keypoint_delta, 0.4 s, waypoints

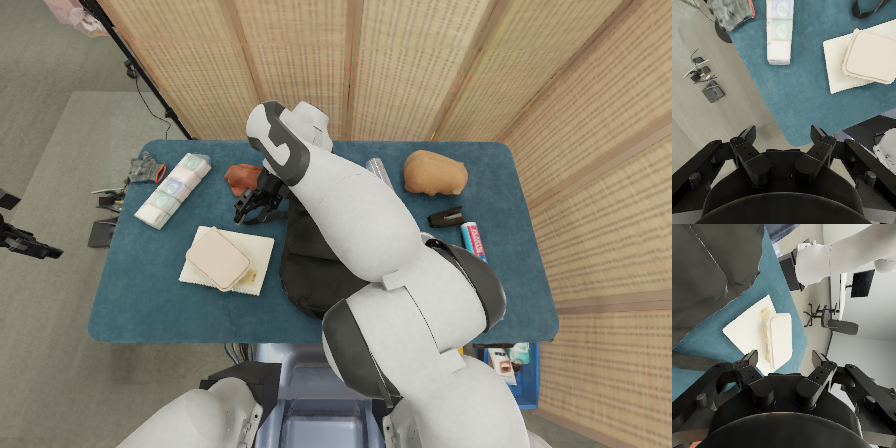R -225 668 266, -55 57 -60, -39 -82 -42, 85. L -657 585 170, 0 100 0, 90 0 -43, 85. Camera 835, 1 93 36, 100 -1 0

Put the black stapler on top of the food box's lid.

R603471492555527567566612525 L500500500
